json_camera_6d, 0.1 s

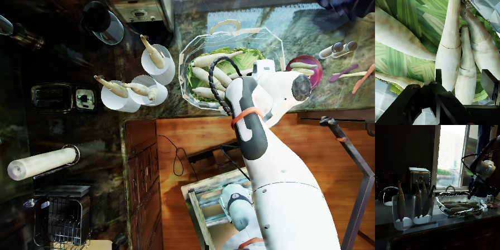R 226 -184 713, -19 -27 94, -67 74 7, 53. Camera 1066, -7 6 -100
{"arm": {"position": [0.226, -0.184, 0.713], "rotation": [0.716, 0.620, 0.320, -0.671, 0.738, 0.072], "gripper": 0.053}}

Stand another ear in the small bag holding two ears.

{"arm": {"position": [0.239, -0.185, 0.713], "rotation": [0.701, 0.640, 0.314, -0.694, 0.713, 0.095], "gripper": 0.053}}
